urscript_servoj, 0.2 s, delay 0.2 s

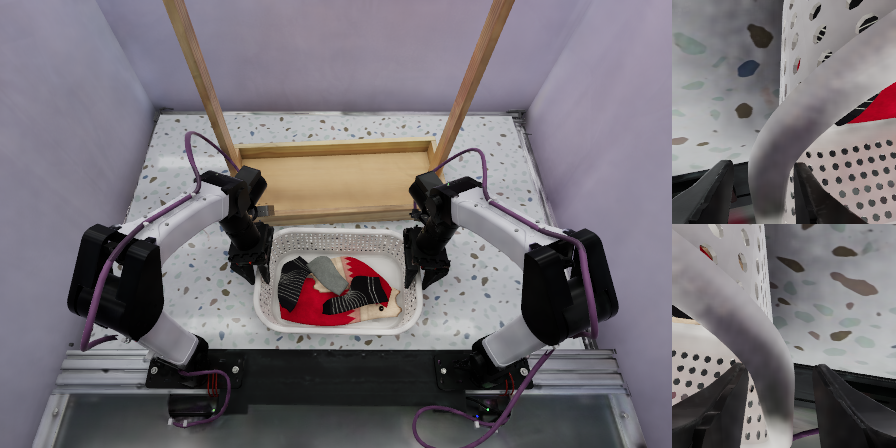R joints 22 92 61 -63 -14 23, 180 -169 71, -17 19 -97, -4 -98 -19, 32. L joints -21 93 62 -65 14 -19, 189 178 73, -17 -20 -97, 0 -98 20, 31. Camera -112 11 859, 48 0 -88, 0 -100 0
servoj([0.3804, 1.6043, 1.0584, -1.1048, -0.2498, 0.3965]) # right
rq_move(161) # right
servoj([-0.3629, 1.6210, 1.0870, -1.1277, 0.2429, -0.3330]) # left
rq_move(164) # left

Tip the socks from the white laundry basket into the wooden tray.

servoj([0.3932, 1.6050, 1.0221, -1.0751, -0.2513, 0.3998]) # right
rq_move(178) # right
servoj([-0.3759, 1.6309, 1.0490, -1.1003, 0.2426, -0.3384]) # left
rq_move(177) # left
